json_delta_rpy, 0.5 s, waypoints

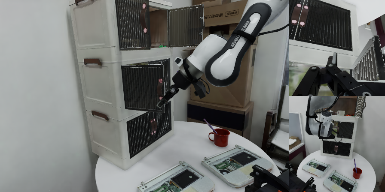R 600 63 347, 54 40 -74, -61 79 -1, 70. Camera 18 501 580, 82 -50 -26, -53 -84 -6

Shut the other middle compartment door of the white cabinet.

{"arm": {"position": {"x": 73.2, "y": -80.4, "z": -4.6}, "rotation": {"roll": 1.8, "pitch": -1.1, "yaw": -10.4}, "grip": 0.80}}
